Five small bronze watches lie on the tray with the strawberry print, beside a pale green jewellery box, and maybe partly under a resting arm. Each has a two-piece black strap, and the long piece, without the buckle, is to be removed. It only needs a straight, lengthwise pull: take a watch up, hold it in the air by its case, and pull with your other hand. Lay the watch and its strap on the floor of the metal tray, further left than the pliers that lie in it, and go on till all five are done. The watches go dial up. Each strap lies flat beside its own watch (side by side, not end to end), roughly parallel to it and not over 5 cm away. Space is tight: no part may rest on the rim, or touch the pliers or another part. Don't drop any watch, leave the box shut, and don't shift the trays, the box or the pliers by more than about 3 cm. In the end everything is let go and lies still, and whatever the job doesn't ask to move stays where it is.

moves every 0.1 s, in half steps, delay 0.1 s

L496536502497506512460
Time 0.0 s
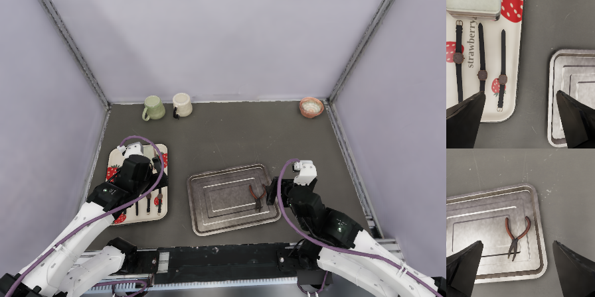C558 R548685332483543589598519509085 L441694342500569572595478521086

L490572504497514526460
L486614505496520538460
L485626513502524542485
L493600524509518530489
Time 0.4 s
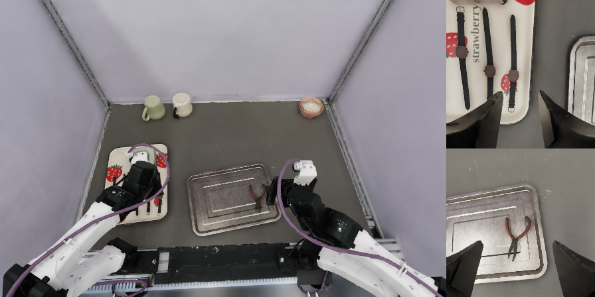C558 R548685332483543589598519509085 L439712338495576564599493515035

L498568534517512517500
L504520544522504505500
L506492542524502501500
L506478536520500501500
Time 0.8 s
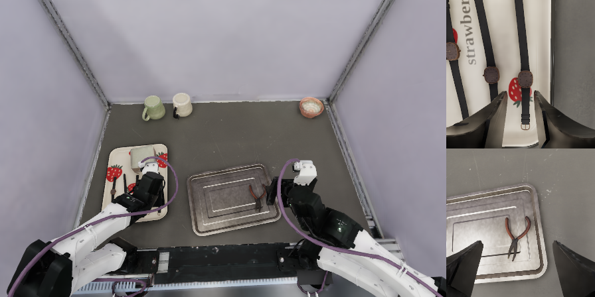C558 R548685332483543589598519509085 L438723339494576565600500509033

L503480528516500501500
L499484520512500503500
L497486516510500502500
L497490514508500502500
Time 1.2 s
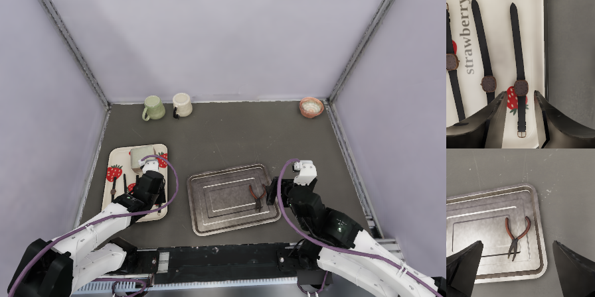C558 R548685332483543589598519509085 L439722341495573568600499509033

L498492508506498502500
L498496504
L498498502
hold
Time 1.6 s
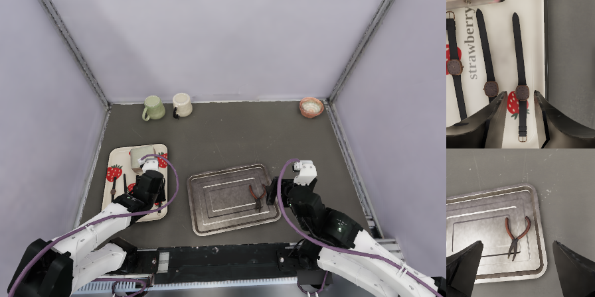C558 R548685332483543589598519509085 L438721343493571570600500510033

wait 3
L504512496
L506526494498502500500
L504532494
L502534496
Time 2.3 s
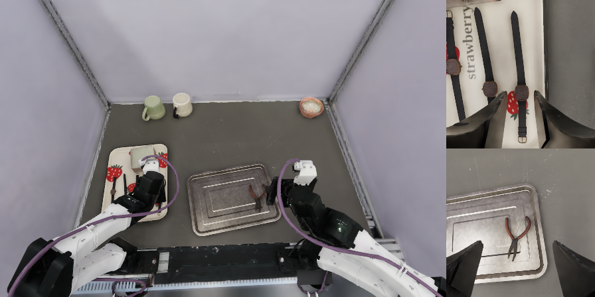C558 R548685332483543589598519509085 L439724342493571570600501508033

L502524502
L504518504
L504514506
L504514504
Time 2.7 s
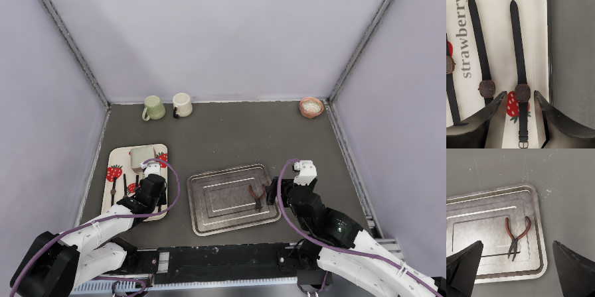C558 R548685332483543589598519509085 L439727341493571570600501508033

L504514504
L502516502
L502512502
L502508500
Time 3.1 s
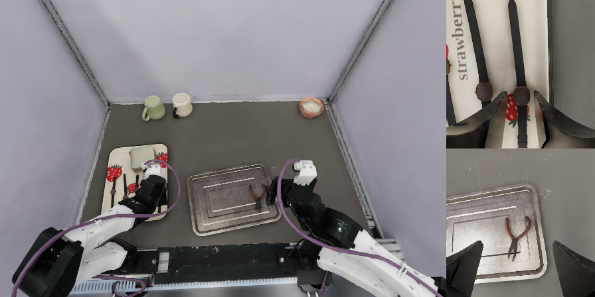C558 R548685332483543589598519509085 L439728342494571570600501508033

L502504502
hold
L500504500
L500506498
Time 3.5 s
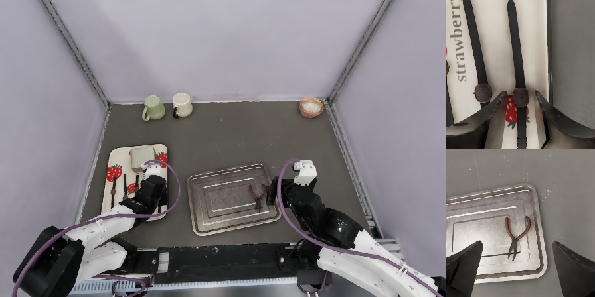C558 R548685332483543589598519509085 L439728342494571571600500508033

L500504498
hold
hold
hold
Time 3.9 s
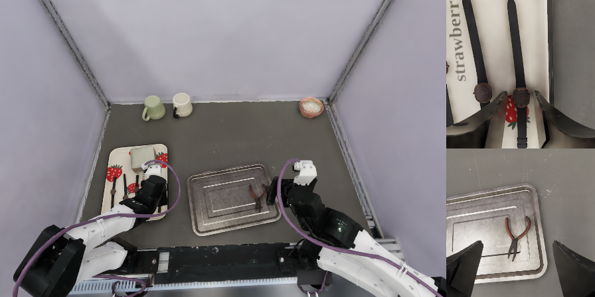C558 R548685332483543589598519509085 L439729342494571570600501508033

L500504500
L500506500
L500506500
L500506498
L500506496
L500506496
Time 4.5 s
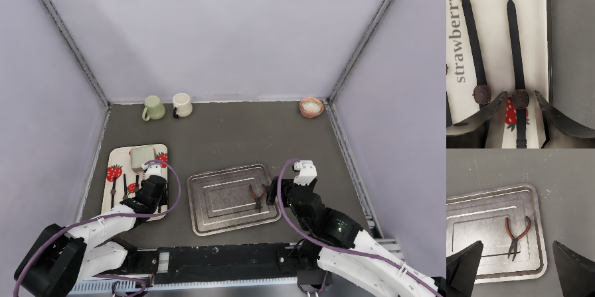C558 R548685332483543589598519509085 L439729342494570571600500509033

L500506496
L500506494
L500506494
L500506494
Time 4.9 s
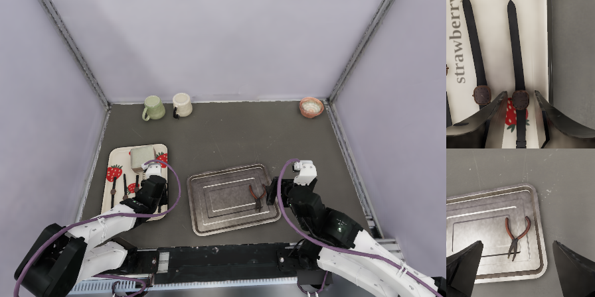C558 R548685332483543589598519509085 L439729343493570571600500509033

L500506494
L500504496498502500468
L500502496498502500468
L498502496498502500480
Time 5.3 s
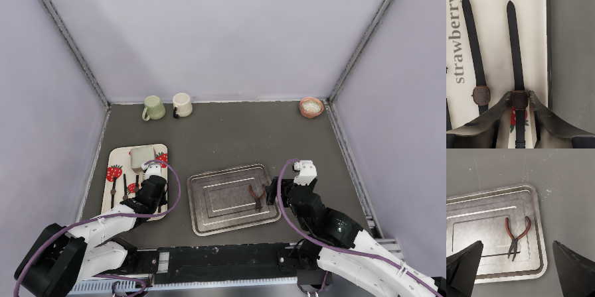C558 R548685332483543589598519509085 L439729343494570571600500509019

L498504496498502502482
L498486496498502502482
L498468496498502502482
R490506510482502497460 L498434496
R477512521464502494460 L500400500
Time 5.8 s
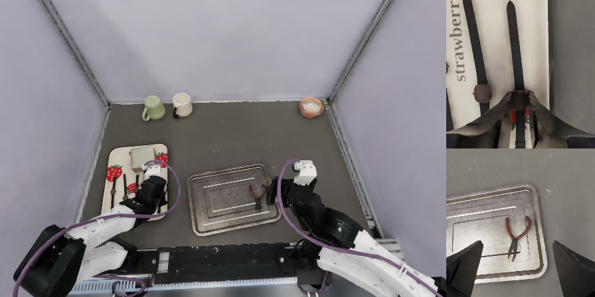C558 R548686332483544588598519510075 L438728341493572569600501509019

R456520540448502494462 L530364511502508498490
R436524553440502495489 L552350512502514498490
R421532557440502499493 L590388504498518500490
R415532558440502501500 L614428499496516502490
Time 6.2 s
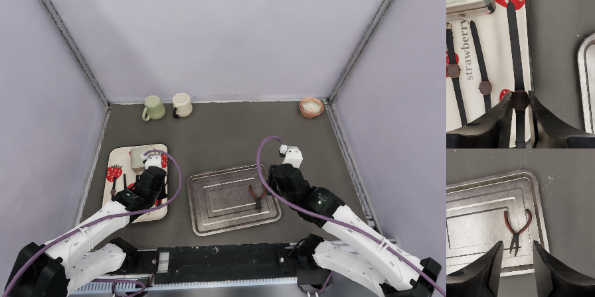C558 R541690340490569572599513502036 L447708344500569572600498502019

R417528560442504501500 L630472500496514506490
R419524560442504501500 L636486508500510504490
R421524559440506501500 L639484518506506500490
R423530555438506497500 L647470529512504495490
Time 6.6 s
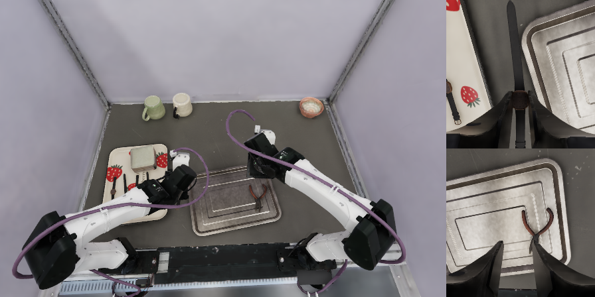C558 R527695354493587549599510497036 L469711341506575565599503487019

R430534547434506495500 L653466533514506493490
R434534543432506493500 L657468533514508491490
R451526526430506493500 L645468532512508491490
R468520509428506491500 L635466534513510489490
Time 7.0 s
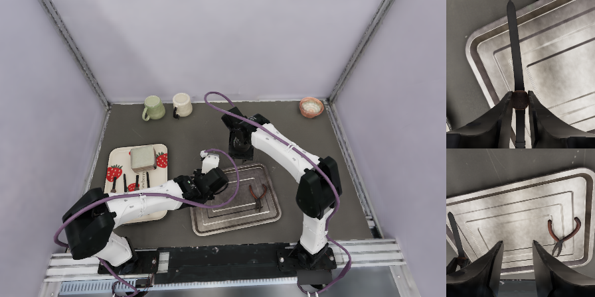C558 R512701368494597524599508493036 L492713342511575565598504479019

R491524468444506490500 L607464533513504489490
R509528438458504490500 L585464530512500491490
R520532417470502491500 L555462524512496493490
R511524432484502495500 L531462521512496493490
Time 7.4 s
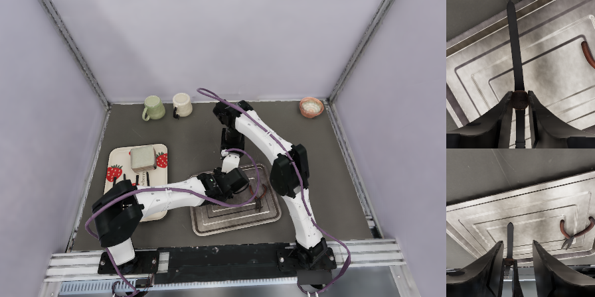C558 R511710367500600501599500489036 L506713344515574565597502475019

R496504456 L511464519510494494490
R483492473506502506500 L507464520510494494490
R481484487508502508500 L507464520510494494490
R486482491506502506500 L507464520510496494490
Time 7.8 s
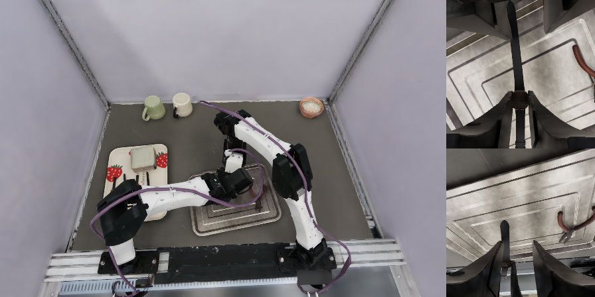C558 R512714361501600498599499489036 L507713344515574566597502476019

R490480494504502504500 L507466518508496494490
R492478492 L505472512506498496490
R494478490 L502480508
R494478490 L498488504
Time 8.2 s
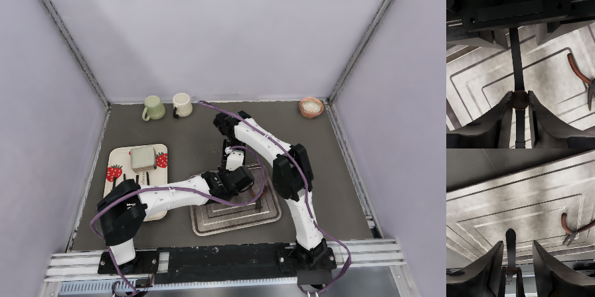C558 R511714362500600499599500488036 L509710346515571569597501477019

R496480490 L496494500
R498484490 L496496498
R500494492 L498496498
R504502494 L498496498
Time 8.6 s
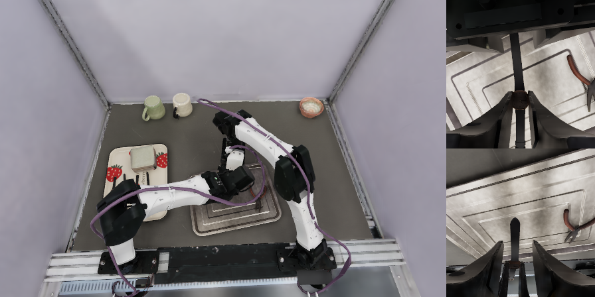C558 R510710361498600502599503488036 L508710346515571569597501477019

R504506494 L498496498
R504506494
R504506496
R502506498
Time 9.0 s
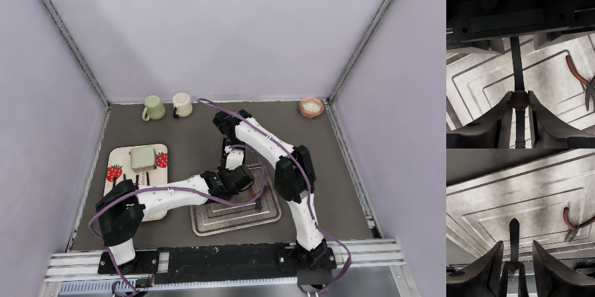C558 R510710361498600501599502488036 L508708346516570569597500477019

R502506498 L498506498
R502506500 L498506498
R500504500 L500504498
R500504500 L500504498
R500504502 L498504500
R500504502 L498504500
R500504502 L500504500
R500504502 L500504498
L500504498
L500504498
L500504498
R494502502500502500464 L500504500
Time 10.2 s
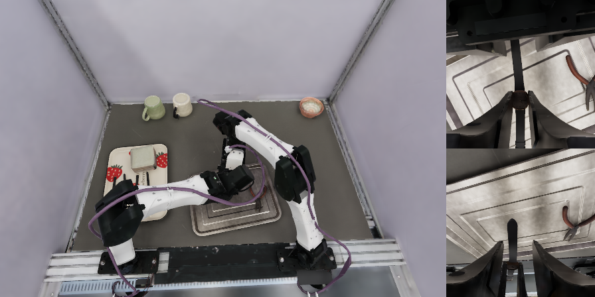C558 R510711360499600500599501488036 L508708346516571569597501477019

R490502504500504500464 L500504500
R490500504502504500476
R496498504502502498492 L496504502
R498498504502502500492
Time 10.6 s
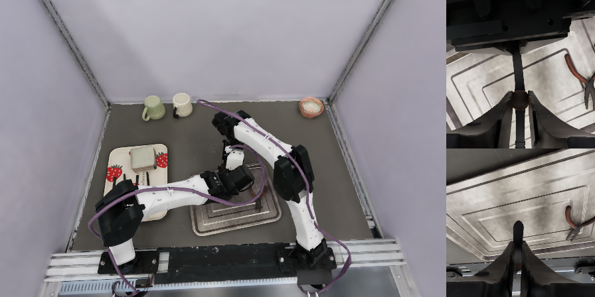C558 R509711360498600499599501487009 L509709346516571569597500476019

R498496506502502500492
R499496528510502500492 L495514478496502504490
R500494550518504501492 L490524452492504508490
R501492572524506501492 L487536429488508509490
R504490592532508501492 L482544409481510513490
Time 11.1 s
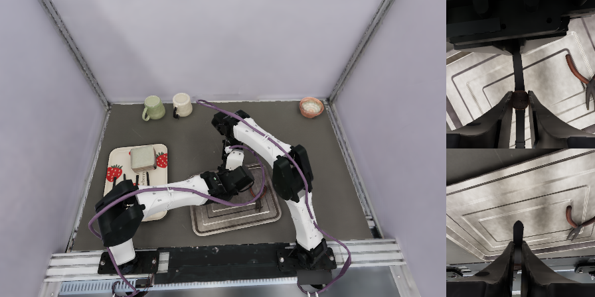C558 R509712360499600497599500487009 L508709345515570570597502477019

R505486614540508502492 L479552391475514515490
R508482640552510504492 L478560373469516517490
R509480667562512507492 L474570355463520520490
R509480693574512507492 L469580336457524526490
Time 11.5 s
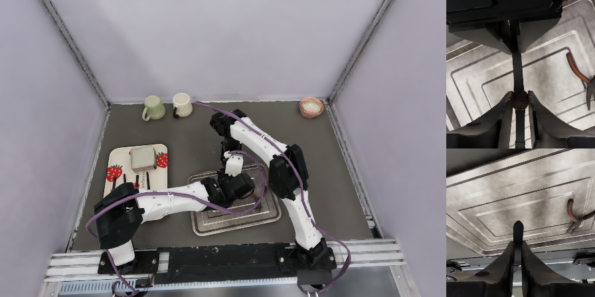C558 R509712357502599489599497488009 L508710342514566574598501480019

R507480697578512507492 L469580344453526528490
R507480703582512510492 L467578352451528528490
R512476633554510506492 L476544413467514515490
R507488560528502499492 L485516475484500503490
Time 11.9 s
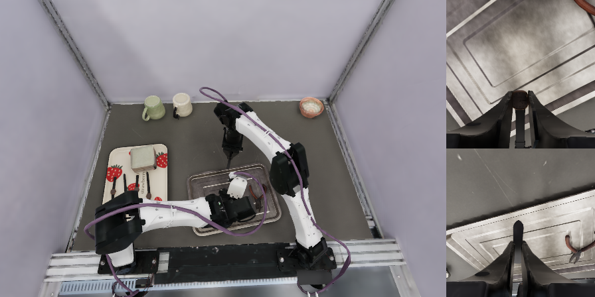C558 R511711379498598517598505480009 L506719323515580559593508465019

R499488532518498499492 L491508488490496500490
R497490526516498499492 L492506490492498500490
R497490520512498501492 L494504492494498500490
R497490512508498500492 L496502496
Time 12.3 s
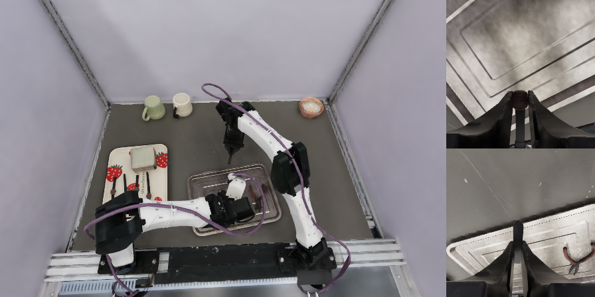C558 R511711382499597523598506481009 L505720322514582556594508466019

R500492504
R500492500
R500492498
R500492496
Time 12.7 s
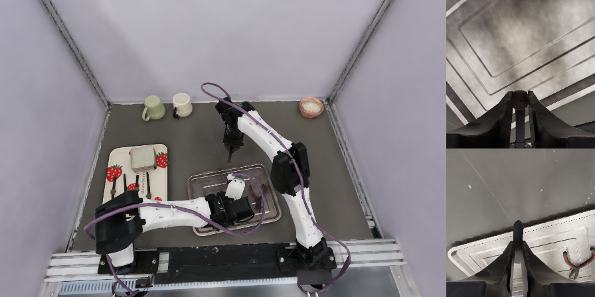C558 R510711383499597525598506482009 L505720322514582555594507466019

R500494496
R500492496
R502494496
R502494496
R502494496
R500496498
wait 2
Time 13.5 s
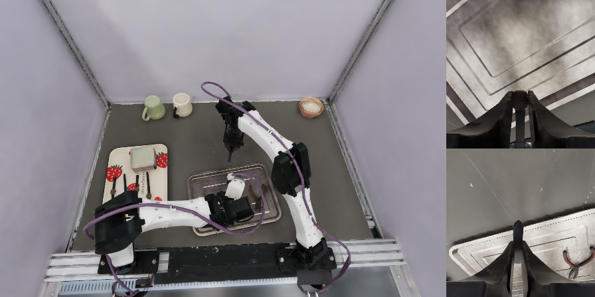C558 R510710383498597525598507482009 L505720322514582555594507466019

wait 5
R501502488492496500492 L486500507506484496490
R501502478486492499492 L471500513510468492490
R500502460482488499492 L443500525516454491490
R498504444480484499492 L426496539519446487490
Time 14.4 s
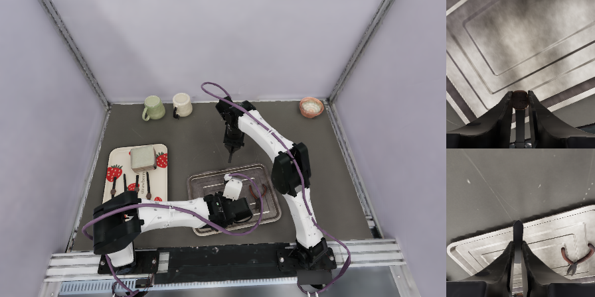C558 R511709381499597522598505483009 L501721322510581558597506475019

R497510428478484499492 L412500546523442487490
R498508416476482497492 L412502550523442487490
R498496420476482499492 L430512543525442487490
R497488432480484501492 L444520538525442485490
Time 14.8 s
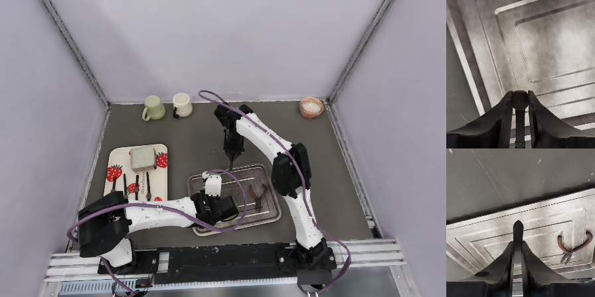C558 R511711372500599512599501490009 L487722327497576565600503502019

R500490444478484501492 L467524529521458489490
R504496450476484501492 L479526521516472493490
R504498462480488501492 L491520518512484497490
R501498476486492501492 L497516514508492498490
